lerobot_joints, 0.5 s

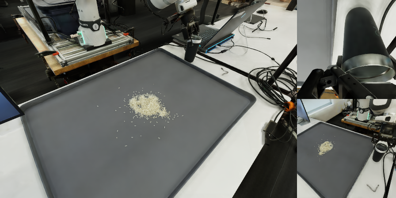R joints 67 26 -34 -130 -55 180 84, 497 366 99, 50 9 -86, -18 98 0, 73. Camera 924 -352 454, -52 47 -72, 65 76 3
{"j1.pos": 67.2, "j2.pos": 25.5, "j3.pos": -34.5, "j4.pos": -129.7, "j5.pos": -54.9, "j6.pos": 179.5, "j7.pos": 84.1, "grip.pos": 83}

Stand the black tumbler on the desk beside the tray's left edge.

{"j1.pos": 67.2, "j2.pos": 26.2, "j3.pos": -34.4, "j4.pos": -129.1, "j5.pos": -55.2, "j6.pos": 179.7, "j7.pos": 84.4, "grip.pos": 37}
